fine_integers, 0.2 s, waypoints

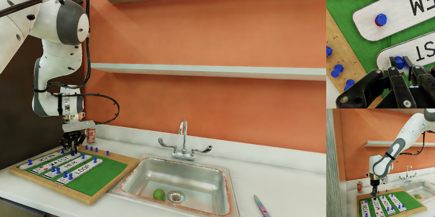R 540 291 156, 3 2 -100, -90 43 -2, 13. Camera -78 -368 532, 95 28 -16, 29 -96 5
53960,29062,15551,-16572,26256,-60,1285

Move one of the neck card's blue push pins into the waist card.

53892,28950,15551,-16245,26242,-20,4627
